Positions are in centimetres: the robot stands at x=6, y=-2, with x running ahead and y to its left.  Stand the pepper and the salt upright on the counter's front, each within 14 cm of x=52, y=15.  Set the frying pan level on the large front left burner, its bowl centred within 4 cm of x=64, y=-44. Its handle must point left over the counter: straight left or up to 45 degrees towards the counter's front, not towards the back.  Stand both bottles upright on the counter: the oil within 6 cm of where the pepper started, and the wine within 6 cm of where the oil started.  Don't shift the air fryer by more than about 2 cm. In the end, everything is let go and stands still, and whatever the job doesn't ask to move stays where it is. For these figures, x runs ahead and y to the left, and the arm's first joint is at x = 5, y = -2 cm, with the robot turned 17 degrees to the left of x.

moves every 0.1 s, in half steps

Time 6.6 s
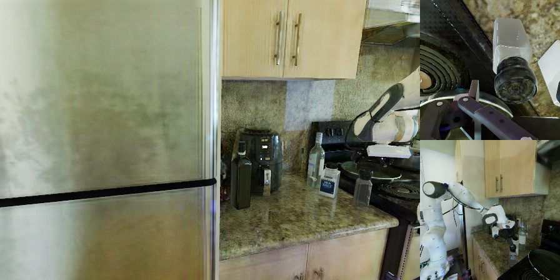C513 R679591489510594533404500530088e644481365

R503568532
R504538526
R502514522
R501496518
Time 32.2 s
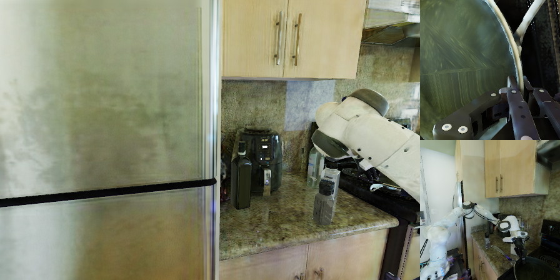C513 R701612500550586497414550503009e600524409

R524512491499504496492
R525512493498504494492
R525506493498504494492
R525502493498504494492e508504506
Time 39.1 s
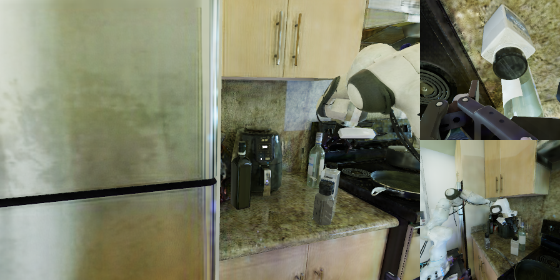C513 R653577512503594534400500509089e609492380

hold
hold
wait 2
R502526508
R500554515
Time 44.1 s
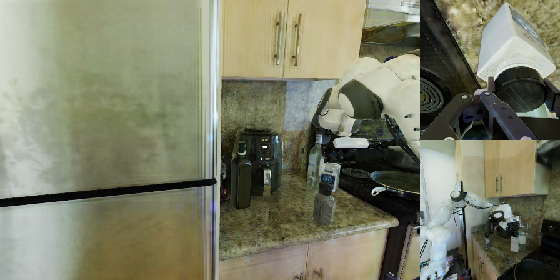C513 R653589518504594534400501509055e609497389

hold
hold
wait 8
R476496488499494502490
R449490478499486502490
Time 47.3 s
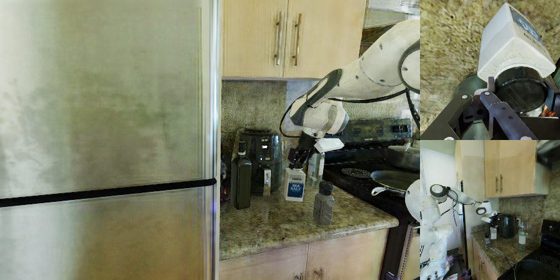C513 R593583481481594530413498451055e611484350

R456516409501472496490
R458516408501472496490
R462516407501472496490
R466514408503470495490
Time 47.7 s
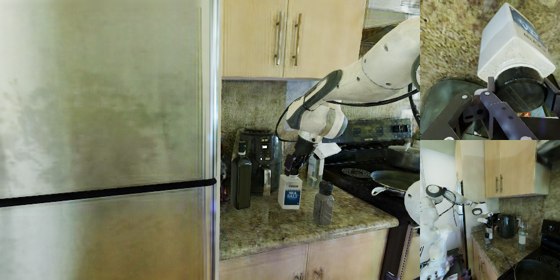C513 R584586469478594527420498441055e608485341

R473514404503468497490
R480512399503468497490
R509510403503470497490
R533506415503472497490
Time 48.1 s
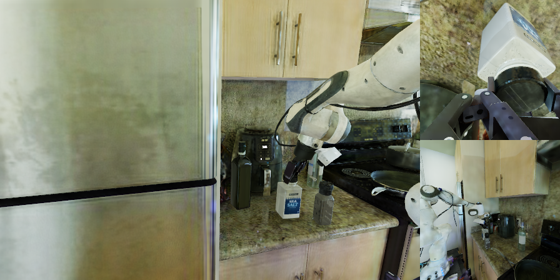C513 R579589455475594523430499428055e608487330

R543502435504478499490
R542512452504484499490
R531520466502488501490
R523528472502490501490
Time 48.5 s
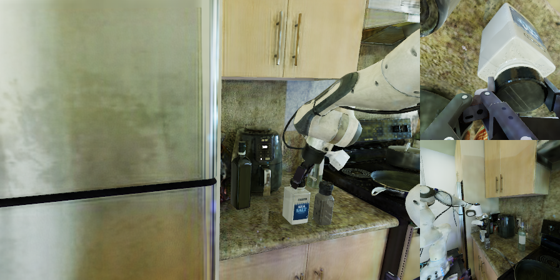C513 R584591449474594522435500424055e608488324

R517526478501492502490
R512522486502494501490
R508520493504494501490
R505520496504496501490
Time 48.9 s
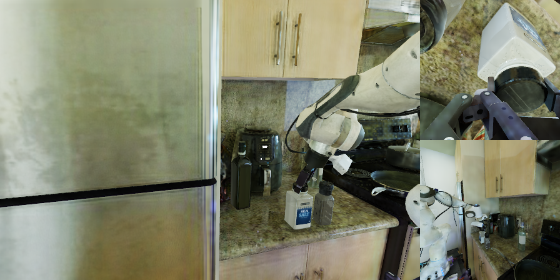C513 R585594447474594520436499423055e608488324

R503522497
R503526497
R501522498
R504516499
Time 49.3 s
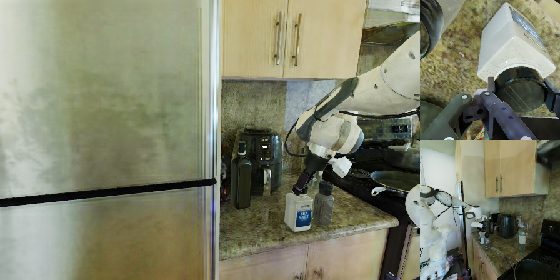C513 R585596447474594521436499423055e609488325

R504510499
R504508499
R504508499
R504508499502496501529
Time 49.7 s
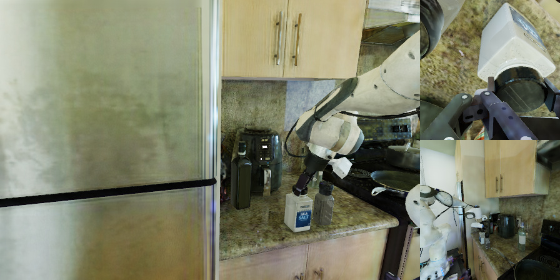C513 R585596447473594521437499423055e609487326

R504508499502496501529
R503508497502498499529e494502500
R505510494500498500521e493502498
R503510491498498499511
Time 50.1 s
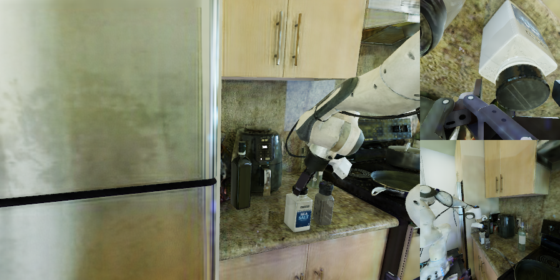C513 R585597448472593522438500422082e609487326

R506510492
R505506494
R503504497
hold
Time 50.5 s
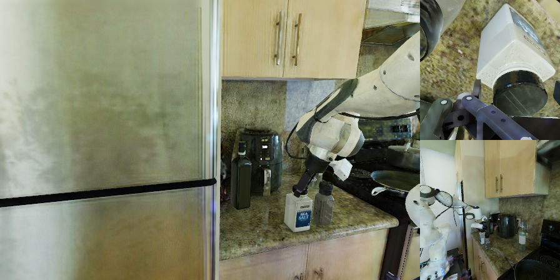C513 R585598447473594522438500422083e609487326

hold
hold
hold
R500496500
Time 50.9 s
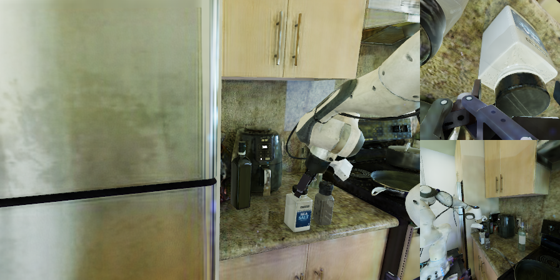C513 R586598447473594522438500422083e608488326

R498496499
R498496499
R496496501
R496498501
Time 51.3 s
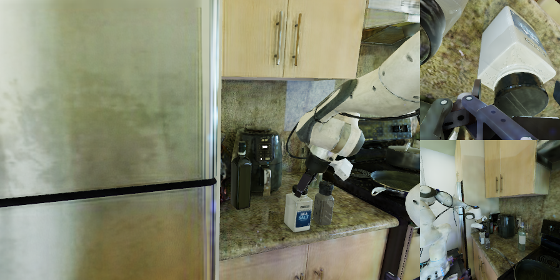C513 R586598447473594521438500422083e608488325

hold
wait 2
R507466496
R517436487
R510406493503504503492
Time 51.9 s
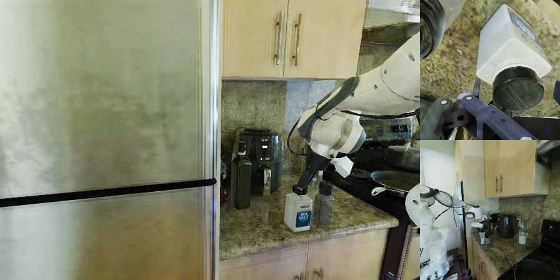C513 R586594447472594520438499421082e607489323

R502388499507506502492
R473406514507510504494
R451430523508512506500
R436450532507514508500e496504499
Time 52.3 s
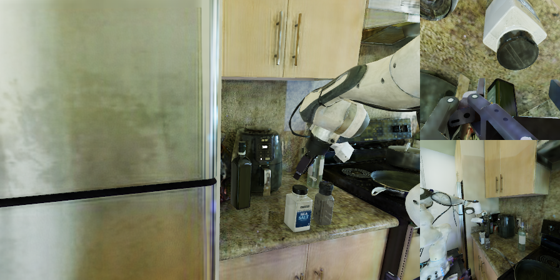C513 R583580450470592526436501423075e605492317

R428460538507514510500e496496514
R426460545508516512500
R430456552510516514500
R431452556510518514500
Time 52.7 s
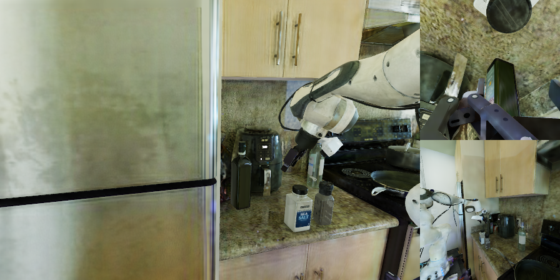C513 R573574454467589531433502426075e603493317

R434448557511518516500
R432446558509518516500
R432444558509516516500
R432444558511516516500
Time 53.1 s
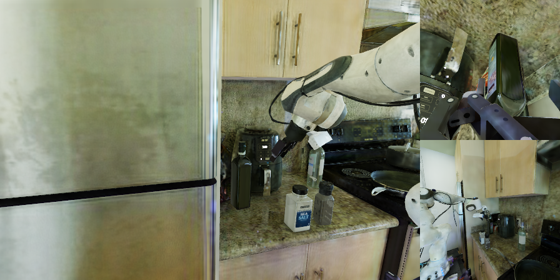C513 R564566461464585538429502429075e602493320

R430444559511516516500
R429444557511516516500
R427444557511516516500e487496533
R427444557511516516500e486496536
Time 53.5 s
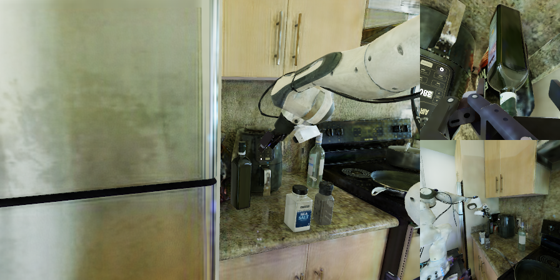C513 R555559467462582544426502433075e601492323

R427444557511518516500
R429444557511518516500
R427444555513516515500
R447456541508512514500
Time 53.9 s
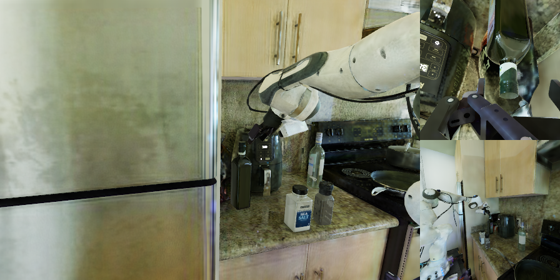C513 R545552475462577551422503438075e596493327

R466470527505508511500
R482480516503506510500
R489486512500506508500
R490490507500506508500
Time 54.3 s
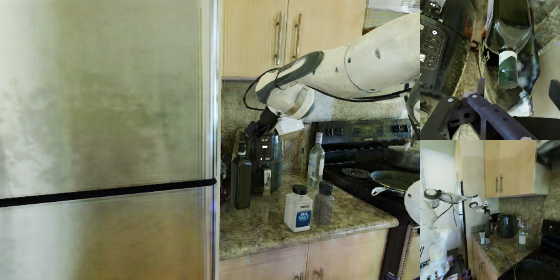C513 R543550477461576553421502439075e596493329

R490492507500506508500
R491494505502504506500
R492496502
R496498499
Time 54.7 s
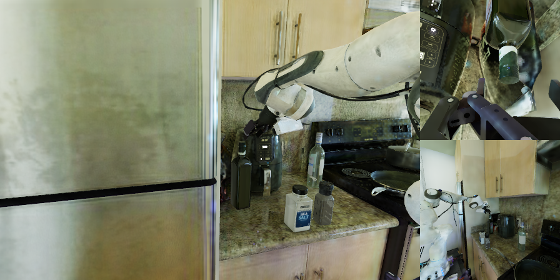C513 R542549478460574554419500441075e596493330

R497498497
R499500496
R501500496
R501500496
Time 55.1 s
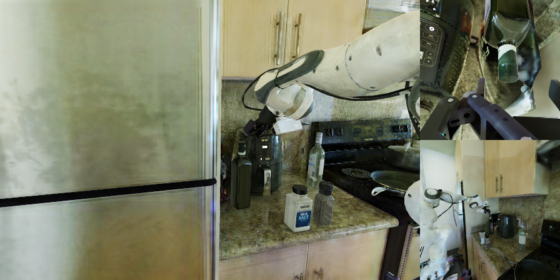C513 R541549478460574554420500441075e597492330

R501500496
R503502497
R506502498
R506502498
R506502498
R494522516
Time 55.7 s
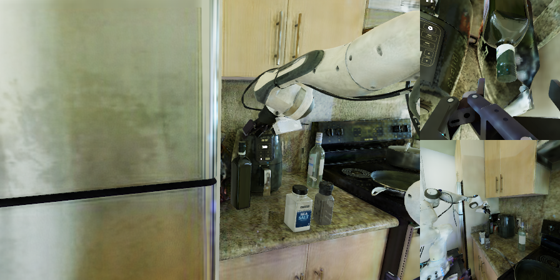C513 R541549478460574554420500440075e597492331

R484544532
R472564546
R463572559
R458566563
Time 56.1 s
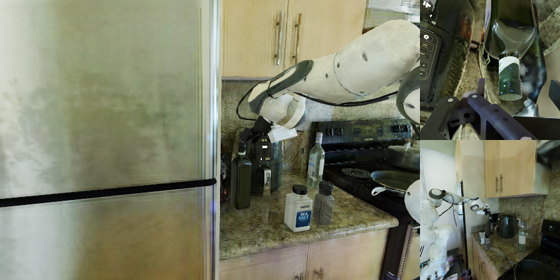C513 R538558482462575555419501442075e595492336

R458552563
R464538553
R475520537501494502500
R484508524501494502500
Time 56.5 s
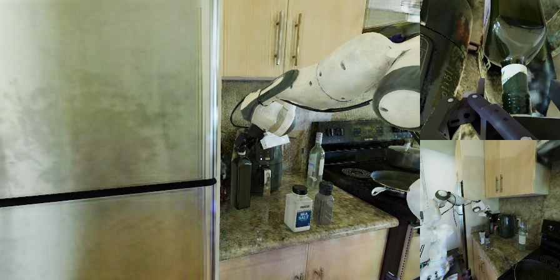C513 R534564488462575555418500443075e591494344

R488500516502494501460
R491502511502494501460
R493504511500494500460
R495506510500494500460
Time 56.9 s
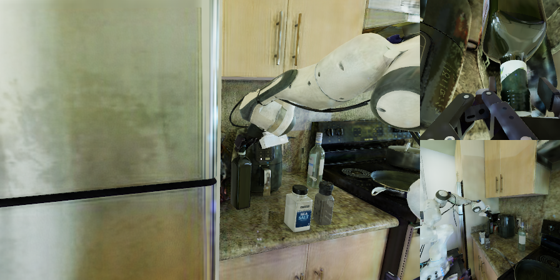C513 R533564489461574555418500442048e591494345

R498504509500494500460
R497502505500496500460
R496502501498498501468
R495502497498498501471
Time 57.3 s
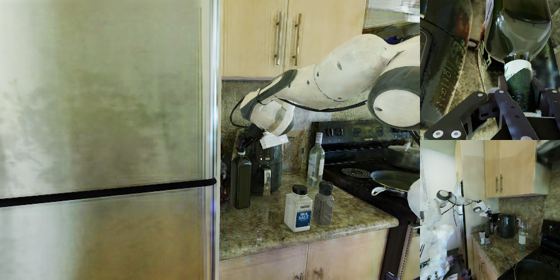C513 R533564490461574555419500441031e591494347

R495502497498498501471
R497502497498498501471
R497502497
R499502496
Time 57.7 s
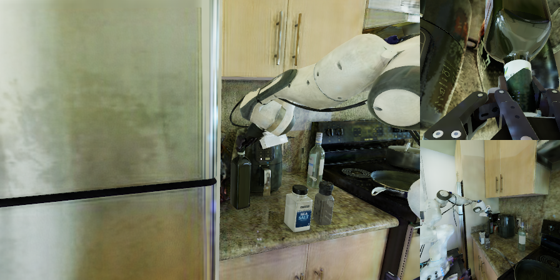C513 R533564490460574554420500440031e591494347

R499502496
hold
R499468496
R499432496
R501432498
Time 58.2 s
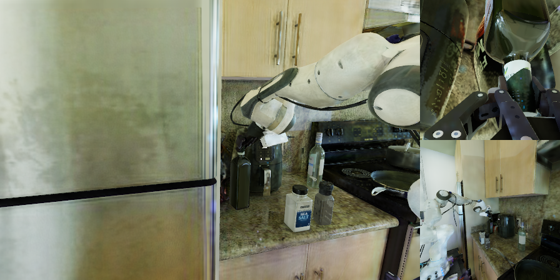C513 R533564488459576551421499438031e592494347

R501432504504504501490
R500436513509508502490
R501440516511508501490
R501442518511510501490e508496491
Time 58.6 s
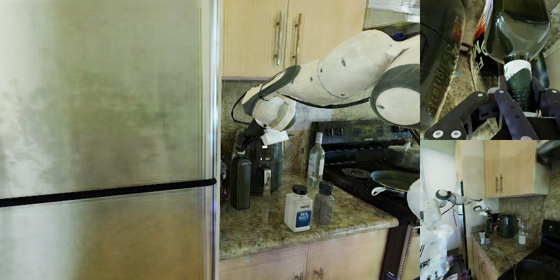C513 R533563487459577549422498437031e592493346

R503442518511510501490
R501446516509508503490
R498458513507506504490
R498476509505504503490
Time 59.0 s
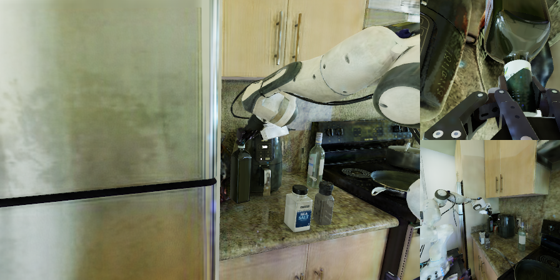C513 R533556489460575553420500440031e593493345

R499494502
hold
R501508498
R501508498
R501508498
R501508498
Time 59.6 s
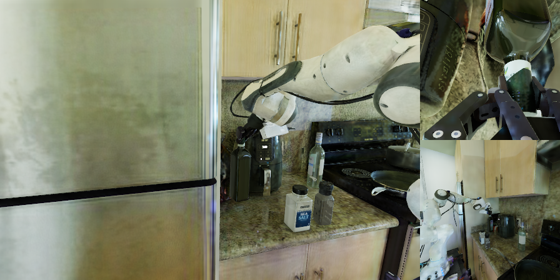C513 R533555490461574554419500441031e593493345

R501506498
R499504498
hold
hold
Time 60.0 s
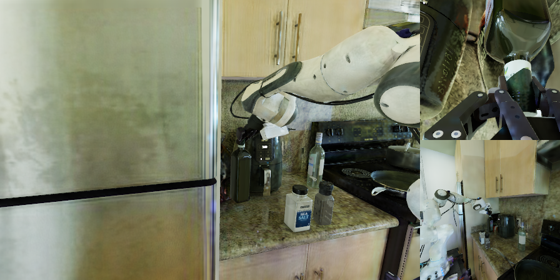C513 R533556489461574554419500441031e593493345

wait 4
R525498486500504500490
R548494473500510500490
R574494461500514500490
R589492455500518500490
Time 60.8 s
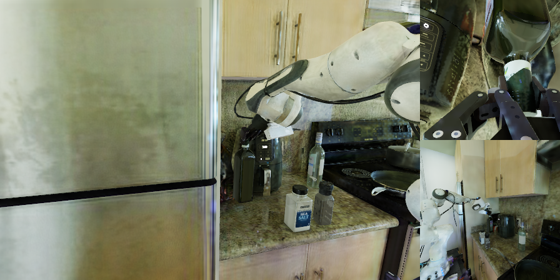C513 R537555487462574555418500443031e595492341

R596494459500520500490
R600490464502522499490
R604484471504524499490
R606478479506524498490
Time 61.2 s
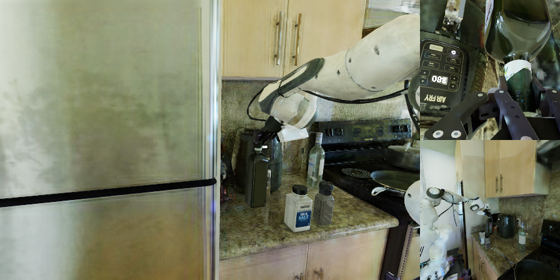C513 R552558481466576556414498450031e600490334

R606472485506526498490
R607470489506526498490
R605468494506526500490
R603466496506524500490
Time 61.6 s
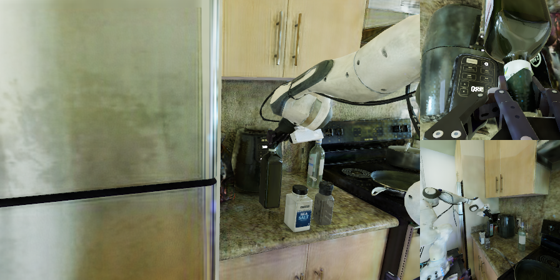C513 R567558481473576559409500459030e600491330

R602466501506524500490
R601466503507522502490
R599466510505522503490
R599466516507522502490
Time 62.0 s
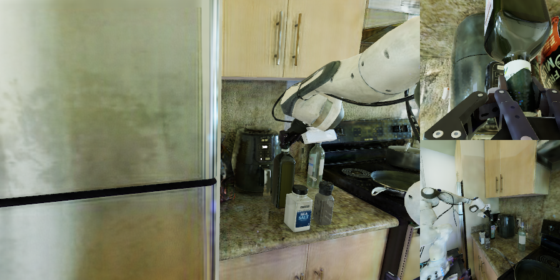C513 R582559482478576561406499467030e600491329

R599464523506522500490
R600464529506522500490
R604462534508522500490
R605464536508522498490
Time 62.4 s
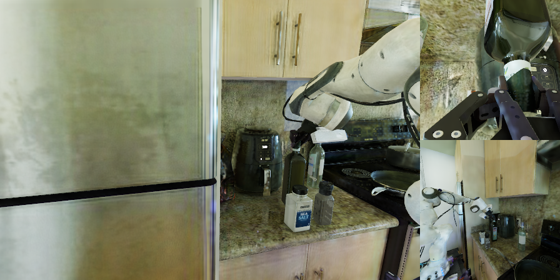C513 R595559486484576563403498476030e599490332

R605464536508520498490
R605466536508520498490
R604466534508518498490
R604464534507518496490
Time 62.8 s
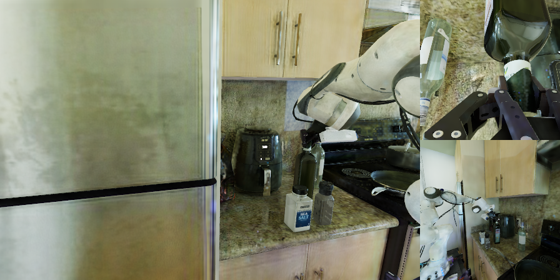C513 R607560490489576564401498485030e599490336

R606464533507518496490
R606462533507518496490
R605460531507516496490
R605458529507516496490
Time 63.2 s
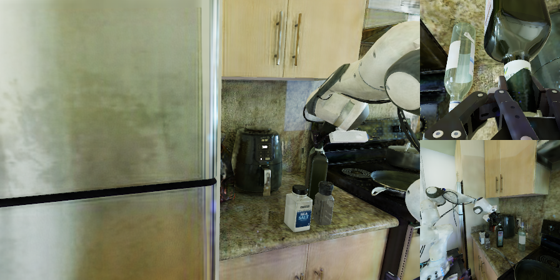C513 R624561493495577564400498495030e601488341

R602456528509516495490
R604454527509516495490
R603454524509516495490
R604454521507516496490
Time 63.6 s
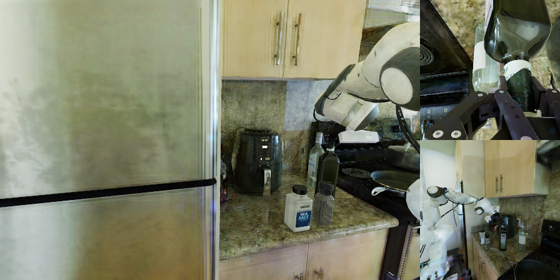C513 R638562495501576565400498504030e603487346

R607452516507516496490
R608452514507516496490
R607452510507516496490
R607452508507516494490e488506524
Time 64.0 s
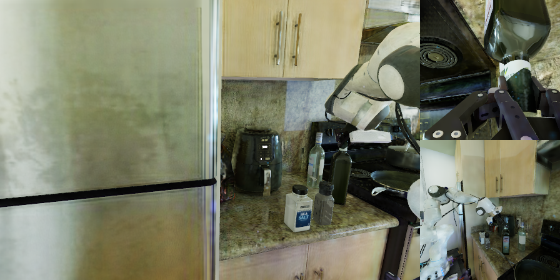C513 R653562495506576564401498513030e606486350

R606452506507516494490e490506524
R606452506507516494490
R602454505507514494490
R594456507507512494490
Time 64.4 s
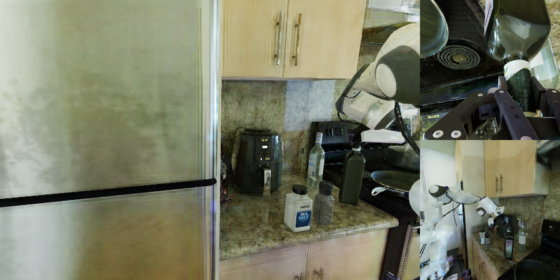C513 R666561494511576564402498520030e607485354

R576458509507510494490
R555470511506506492490
R539480511506504492490
R528486510506502492490
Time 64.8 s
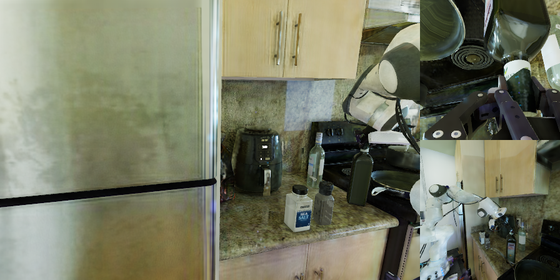C513 R675563494514576563403498525030e611484357

R522486510504502493490
R519486507504502493490
R516484506504502493490
R514488504504500493490
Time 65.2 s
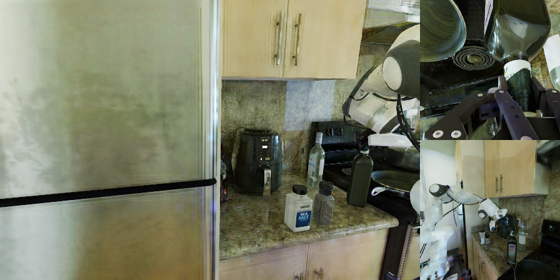C513 R676565495515575564403498526030e614483358

R511494501502500493490
R510500499503500495490e486506508
R510500497
R509500495
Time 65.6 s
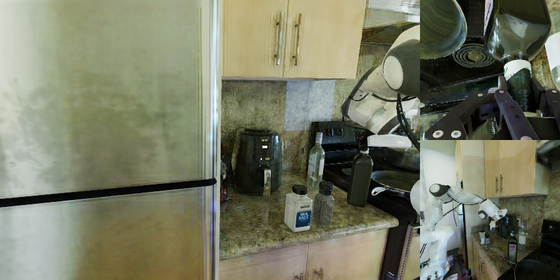C513 R676565496516574565403499526030e615483359

R509500495
R509500495
R508500493
R506500492498500499531
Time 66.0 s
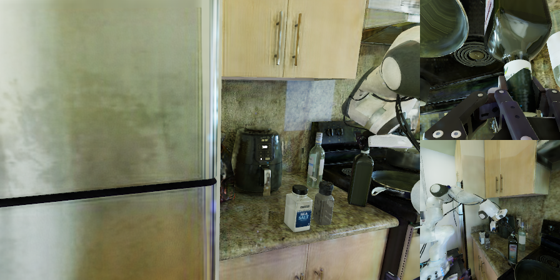C513 R678565496517574566403499526030e614484360

R502502491498500499531
R498502492498500499531
R494504493498500499522
R492508494496498501513
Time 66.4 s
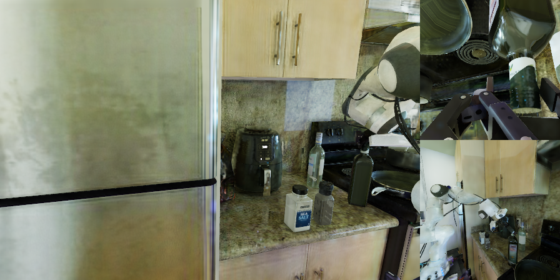C513 R678564496518573566403501526059e613484360

R493510496
R496510495
R501508496
R501508498
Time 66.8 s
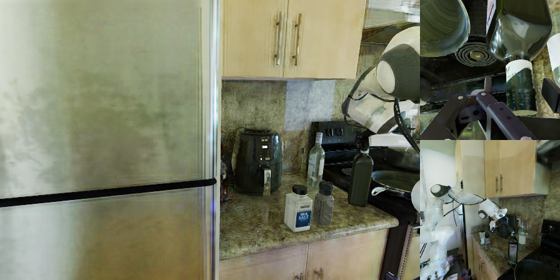C513 R678564495517574565403500525061e612484359

R501506498
R500504500
hold
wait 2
R499466496
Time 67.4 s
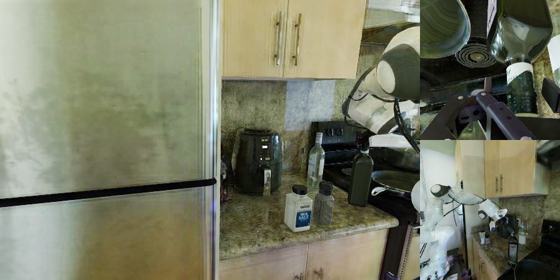C513 R678565495517574565403500525061e612484359

R498432492
R487402504502498499514
R474384516502498499514
R453404537502496499511
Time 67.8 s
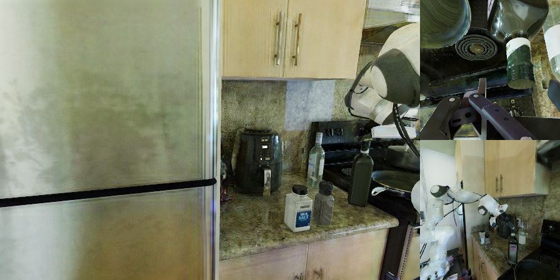C513 R677554496516575565403500523074e608486358

R441432553502492499500
R438460566500492500500
R441480574500490500500
R442492580501490502500
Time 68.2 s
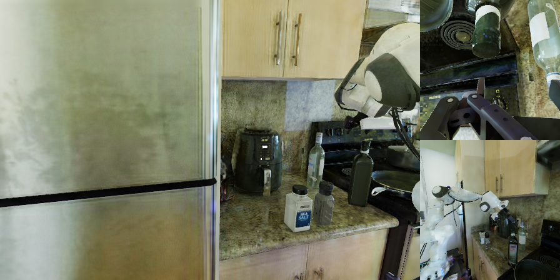C513 R668549504514574565402502518075e606487359

R441498582501488504500
R440500585503488503500
R438500585504488505500
R455494566506492505500
